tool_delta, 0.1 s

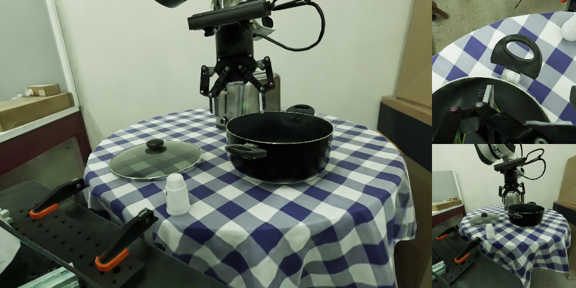R 37 134 486, 0 93 -37, -96 10 25, 88. Camera 288, -2 37 93, 100 5 0

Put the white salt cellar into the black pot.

R540541515489485535500
